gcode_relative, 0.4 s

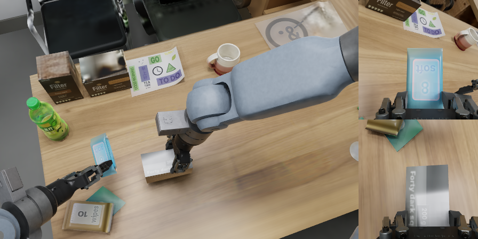R 377 -2 89, 1 31 -95, 100 -10 -2, 58. L 396 160 159, 46 -62 -63, -19 -77 61, 50. Camera 119 51 899, 41 -13 -90, -30 -96 0

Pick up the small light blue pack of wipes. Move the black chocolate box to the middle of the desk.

T1 G91 G1 X0.1 Y-0.5 Z-6.8 A0.0 B0.0 C0.0 S45.2
T2 G91 G1 X0.0 Y0.0 Z0.0 A0.0 B0.0 C0.0 S39.2
